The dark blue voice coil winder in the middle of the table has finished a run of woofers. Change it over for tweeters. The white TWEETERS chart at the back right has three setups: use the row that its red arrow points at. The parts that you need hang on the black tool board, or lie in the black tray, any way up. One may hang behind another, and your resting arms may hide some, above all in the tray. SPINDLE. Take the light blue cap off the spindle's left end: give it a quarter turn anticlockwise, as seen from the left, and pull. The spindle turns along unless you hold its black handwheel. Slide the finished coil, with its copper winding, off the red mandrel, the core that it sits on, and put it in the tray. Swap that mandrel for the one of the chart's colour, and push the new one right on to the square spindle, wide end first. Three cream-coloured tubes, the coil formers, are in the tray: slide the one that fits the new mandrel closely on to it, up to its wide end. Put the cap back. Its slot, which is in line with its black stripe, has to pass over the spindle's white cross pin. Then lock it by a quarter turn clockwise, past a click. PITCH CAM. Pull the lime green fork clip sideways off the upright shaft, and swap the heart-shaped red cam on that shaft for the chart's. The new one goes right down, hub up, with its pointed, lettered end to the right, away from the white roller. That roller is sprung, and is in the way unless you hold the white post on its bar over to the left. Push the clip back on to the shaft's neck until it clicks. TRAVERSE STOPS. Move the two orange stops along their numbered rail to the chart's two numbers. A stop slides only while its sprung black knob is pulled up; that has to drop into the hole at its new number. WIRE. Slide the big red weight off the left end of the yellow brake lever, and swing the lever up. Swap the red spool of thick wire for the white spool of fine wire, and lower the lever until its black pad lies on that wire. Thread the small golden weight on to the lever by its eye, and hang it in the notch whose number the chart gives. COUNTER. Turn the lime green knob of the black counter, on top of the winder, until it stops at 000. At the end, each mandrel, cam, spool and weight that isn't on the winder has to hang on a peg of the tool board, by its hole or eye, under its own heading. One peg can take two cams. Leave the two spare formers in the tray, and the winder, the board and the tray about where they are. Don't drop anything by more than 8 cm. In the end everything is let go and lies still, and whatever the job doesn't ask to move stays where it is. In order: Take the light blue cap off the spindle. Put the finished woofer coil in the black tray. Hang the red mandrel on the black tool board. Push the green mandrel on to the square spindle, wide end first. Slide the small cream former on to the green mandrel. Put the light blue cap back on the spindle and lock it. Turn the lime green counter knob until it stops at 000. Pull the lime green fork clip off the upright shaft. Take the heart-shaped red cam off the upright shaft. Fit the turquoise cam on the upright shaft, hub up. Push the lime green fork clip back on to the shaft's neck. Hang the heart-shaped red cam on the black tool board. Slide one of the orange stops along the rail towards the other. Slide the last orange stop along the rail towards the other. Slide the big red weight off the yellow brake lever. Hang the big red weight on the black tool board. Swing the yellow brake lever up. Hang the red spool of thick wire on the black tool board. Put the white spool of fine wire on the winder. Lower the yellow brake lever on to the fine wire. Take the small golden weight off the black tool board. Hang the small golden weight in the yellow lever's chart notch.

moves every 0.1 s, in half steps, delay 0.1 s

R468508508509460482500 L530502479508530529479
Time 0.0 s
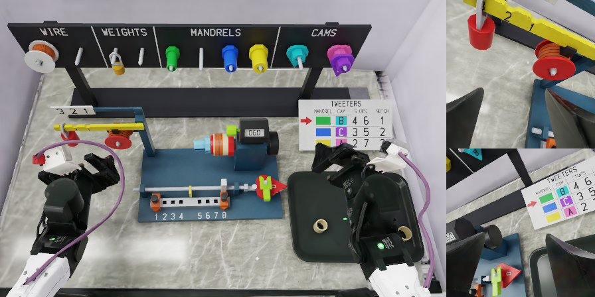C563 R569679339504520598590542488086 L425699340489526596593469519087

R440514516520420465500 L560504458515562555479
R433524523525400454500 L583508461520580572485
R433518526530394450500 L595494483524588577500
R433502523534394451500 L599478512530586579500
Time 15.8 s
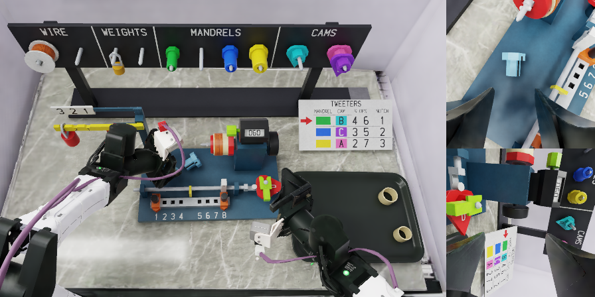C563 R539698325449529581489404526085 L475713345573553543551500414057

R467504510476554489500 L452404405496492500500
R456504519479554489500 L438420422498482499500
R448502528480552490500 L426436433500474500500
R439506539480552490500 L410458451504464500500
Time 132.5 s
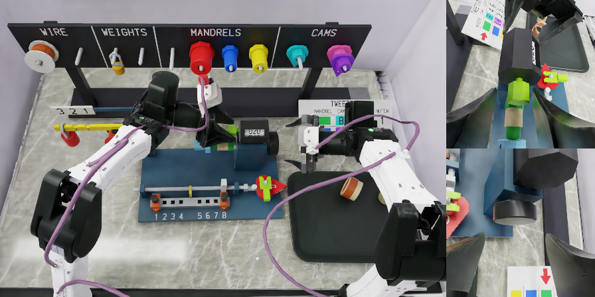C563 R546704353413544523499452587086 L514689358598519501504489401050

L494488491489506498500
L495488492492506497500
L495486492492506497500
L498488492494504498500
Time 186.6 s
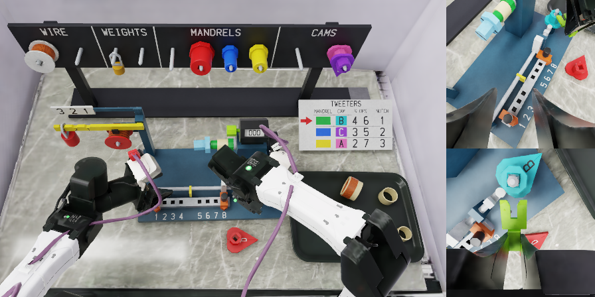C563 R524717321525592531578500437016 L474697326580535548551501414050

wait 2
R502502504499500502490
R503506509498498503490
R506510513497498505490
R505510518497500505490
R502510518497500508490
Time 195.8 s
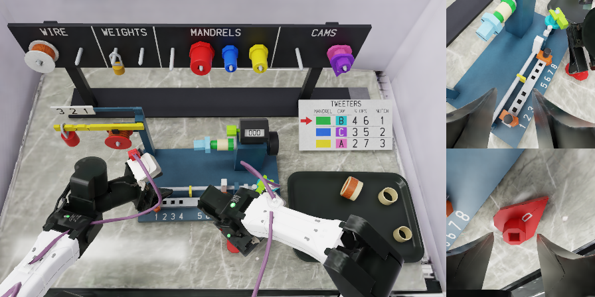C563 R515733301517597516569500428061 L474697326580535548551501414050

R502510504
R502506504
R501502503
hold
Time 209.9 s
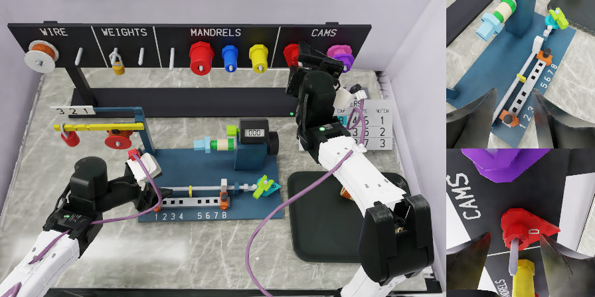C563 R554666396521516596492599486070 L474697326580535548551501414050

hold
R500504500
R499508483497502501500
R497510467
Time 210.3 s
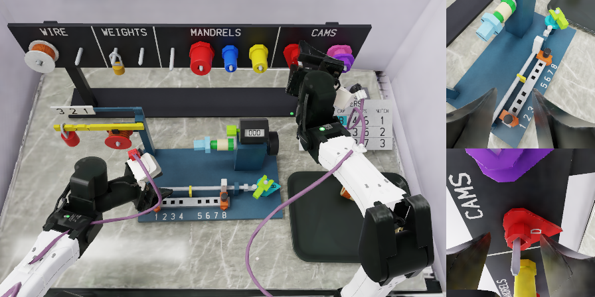C563 R554666396521515597491599487070 L474697326580535548551501414050

R495508442497502498500
R500492419497502498500
R490476394497494486500
R479490377489486474500
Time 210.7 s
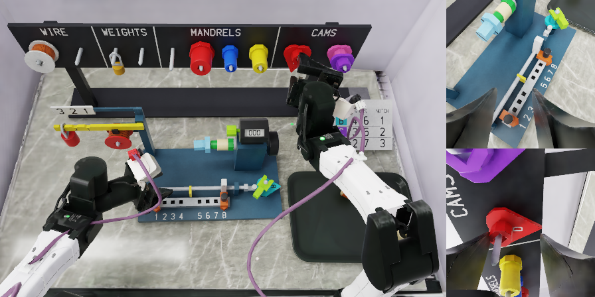C563 R554671390521519596493598483070 L474697326580535548551501414050

R471522357478474453500
R466552347467466436500
R464568339462462426500
R464572339460462422500
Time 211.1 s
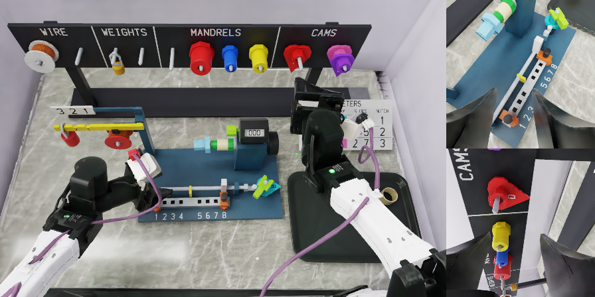C563 R550671370514521597513596477070 L474697326580535548551501414050

R465574344461462420500
R469582349461464417500
R468590362462464416500
R467596374461466413500
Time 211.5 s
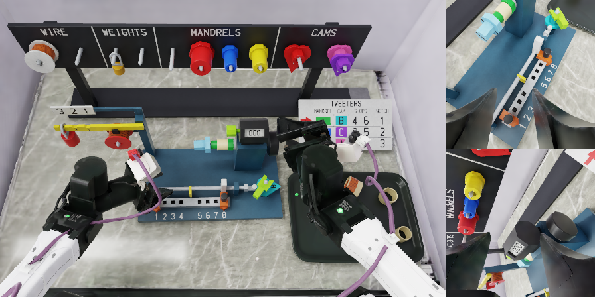C563 R542676347502530595548583473070 L474697326580535548551501414050

R452598393462464411500
R442596410465464411500
R432598428466460409500
R423596443469460408500
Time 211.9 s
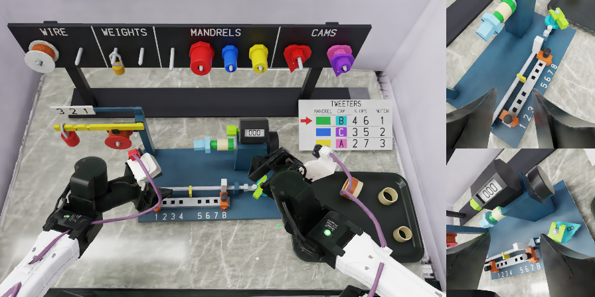C563 R529689331493545589580556477070 L474697326580535548551501414050

R418596454470460409500
R416596457472458411500
R432572468481466430500
R450548477489474447500
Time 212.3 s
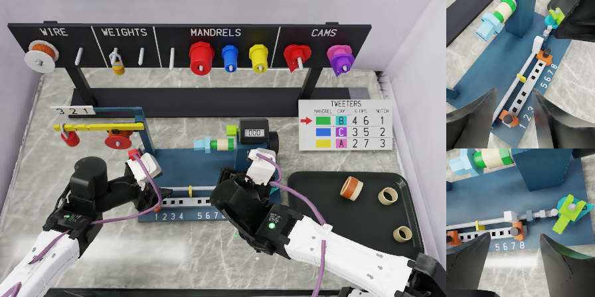C563 R510705324493562578598519494070 L474697326580535548551501414050

R491552492492484464500
R513566506492492476500
R521550509495498482500
R515530507496500488500
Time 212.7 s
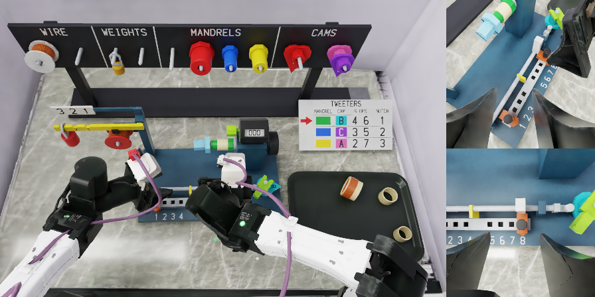C563 R505714323495567574600504503070 L474697326580535548551501414050

R511510505498502492500
R508502503
R508500503
R508500503
R508500503
R508500503
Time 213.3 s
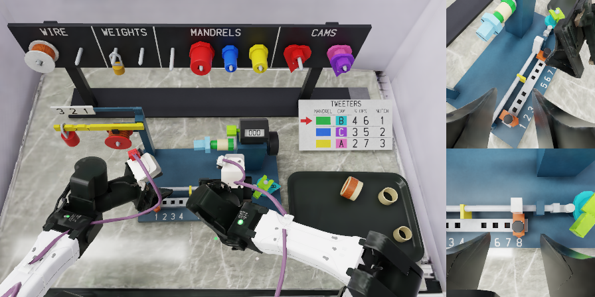C563 R506717323497568574600502503070 L474697326580535548551501414050

R507498500
R507498500
R507500500
R507500500
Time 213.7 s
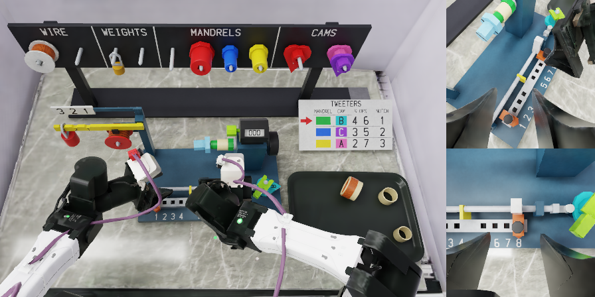C563 R506717324497568573600501503070 L474697326580535548551501414050

R504500500
R504498500
hold
hold
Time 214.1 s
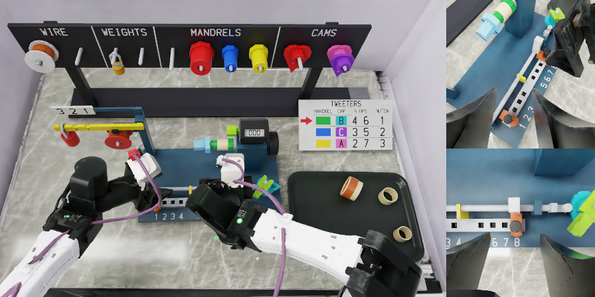C563 R507717323498568573600499503070 L474697326580535548551501414050

hold
hold
hold
R493514510502498504479
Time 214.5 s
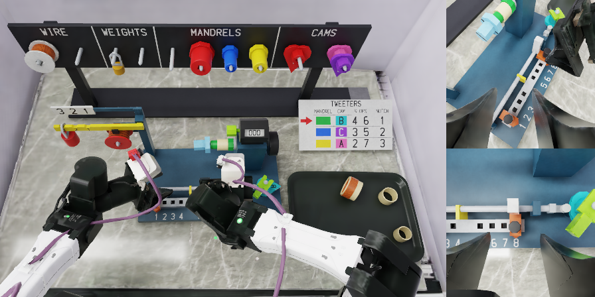C563 R507717324499568574600499502070 L474697326580535548551501414050

R489526521503498507479
R491538525504498505485
R499550521501500503500
R503548509498498499500
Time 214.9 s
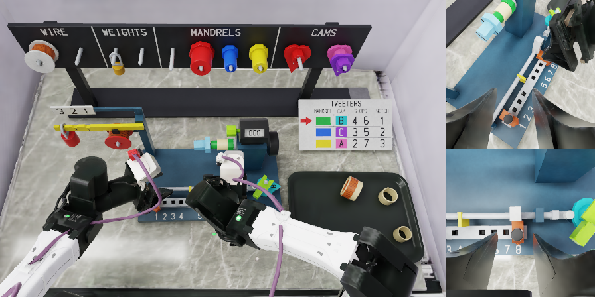C563 R506718327499566575600500502050 L474697326580535548551501414050

R505540503496498500500
R503526499
R502522497
R500520493
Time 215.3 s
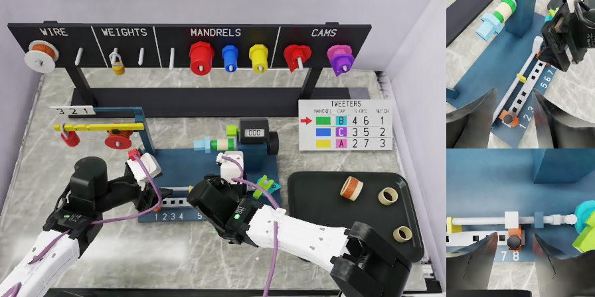C563 R507722328500566575600499501050 L474697326580535548551501414050

R500520493
R500522493
R500522493
R500520493
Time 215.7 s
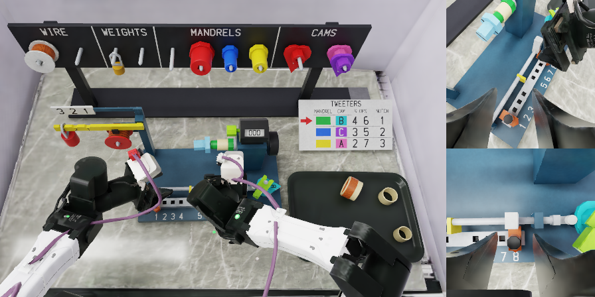C563 R507722328500566575600499501050 L474697326580535548551501414050

R499512494
R497504498
hold
hold
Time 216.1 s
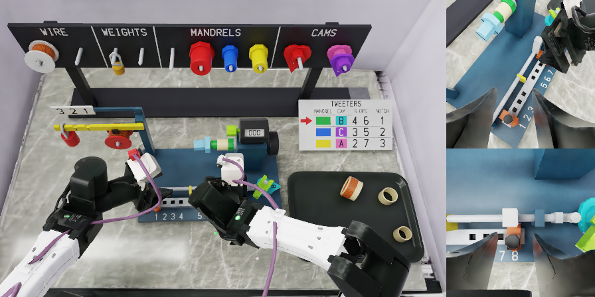C563 R507724327499568574600499503050 L474697326580535548551501414050

hold
hold
hold
R503500499501500498460
R503500499501500498460
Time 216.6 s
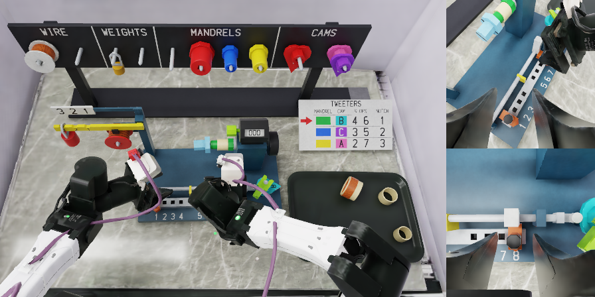C563 R507724327498568573600500503044 L474697326580535548551501414050

R503500499501500498463
R500498500501502498483
R500498500501502498484
R502498501501502498484
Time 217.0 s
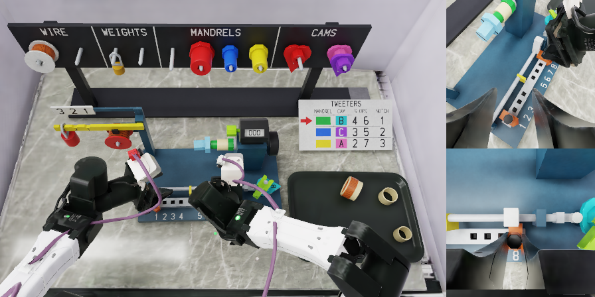C563 R507724327498568573600500503018 L474697326580535548551501414050

R503498499
hold
R500490500
R502480501502502501490
R498468503
R494454506504500505490
R496466502503500502490
R502482501502500501490
R502482501
R503482502
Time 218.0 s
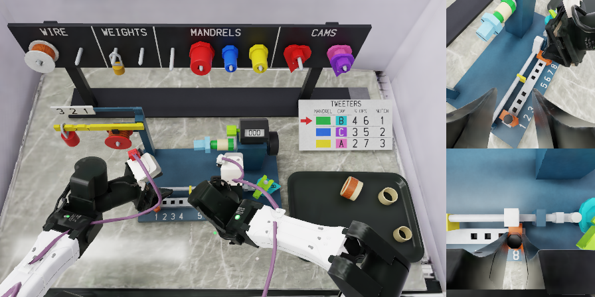C563 R507724327498568573600499503018 L474697326580535548551501414050

R502482501
R500482500
R500482500
R500482500
R502482501
R500482500
R500484500
R500484500
R502484501
R486492500503502499490
R469500499503504499490
R458502499
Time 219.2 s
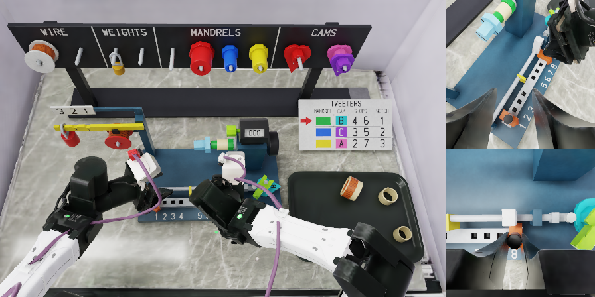C563 R507722327499568573600499502018 L474697326580535548551501414050

R446502499
R443502499
R443502499
R451504499
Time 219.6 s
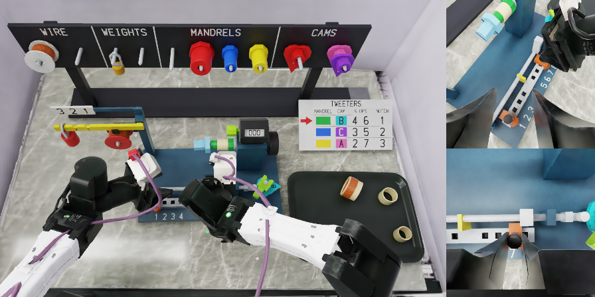C563 R502722327499569573600499502018 L474697326580535548551501414050

R455504500506502502490
R463508502507502504490
R467512503507502504490
R476520501505500503490
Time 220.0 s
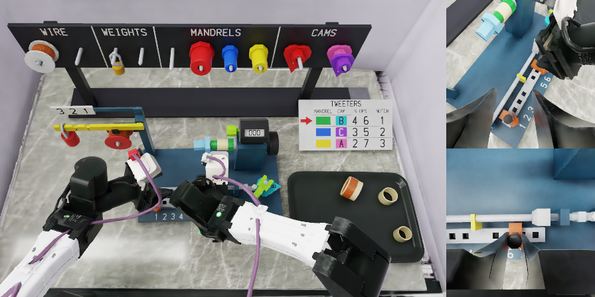C563 R498722327500569573600499502018 L474697326580535548551501414050

R479528499506500502490
R483524501
R483518504503498502490
R483518504
R483518504
R482518502
R482518502
R483518504
R483518504
R484516502
R489512502
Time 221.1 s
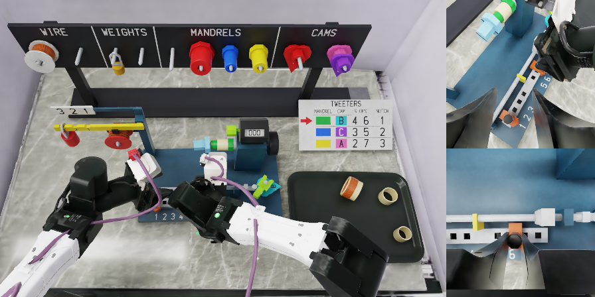C563 R497723327499568573600499502018 L474697326580535548551501414050

R495512504
R498510503
R503504502
R505500503
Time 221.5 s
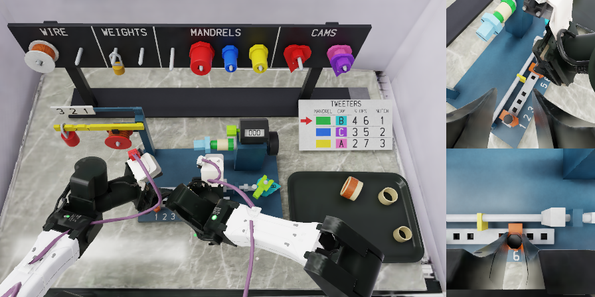C563 R495724327498568574600500503018 L474697326580535548551501414050

R505500503
R505500503
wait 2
R503500499500500500529
R503500499500500500529
R503500499500502500527
R508502495
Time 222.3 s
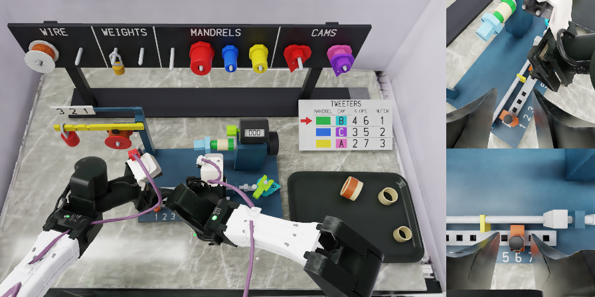C563 R495724328497566575600501503045 L474697326580535548551501414050

R510504492496500495500
R510504492496500495500
R509504494496500495500
R510504492496500495500
R510504492496502495500
